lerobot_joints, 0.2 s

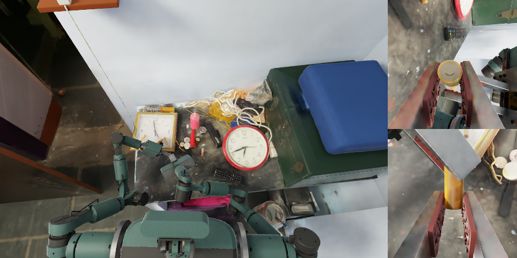R joints 147 -118 20 83 14 -99 -128, 378 75 134, 50 29 -82, 50 -86 0, 12. L joints -121 -117 84 -96 -45 119 -16, 407 94 140, -19 -89 -41, -15 -39 91, 13. Camera 47 -48 1179, 45 2 -89, 2 -100 -1
{"right_j1.pos": 146.5, "right_j2.pos": -118.0, "right_j3.pos": 19.8, "right_j4.pos": 83.1, "right_j5.pos": 14.2, "right_j6.pos": -98.7, "right_j7.pos": -127.7, "right_grip.pos": 15, "left_j1.pos": -121.2, "left_j2.pos": -117.1, "left_j3.pos": 84.3, "left_j4.pos": -96.4, "left_j5.pos": -45.3, "left_j6.pos": 118.6, "left_j7.pos": -16.4, "left_grip.pos": 16}

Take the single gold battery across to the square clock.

{"right_j1.pos": 146.5, "right_j2.pos": -118.0, "right_j3.pos": 19.8, "right_j4.pos": 83.1, "right_j5.pos": 14.2, "right_j6.pos": -98.7, "right_j7.pos": -127.7, "right_grip.pos": 35, "left_j1.pos": -121.2, "left_j2.pos": -117.1, "left_j3.pos": 84.3, "left_j4.pos": -96.4, "left_j5.pos": -45.3, "left_j6.pos": 118.6, "left_j7.pos": -16.4, "left_grip.pos": 0}
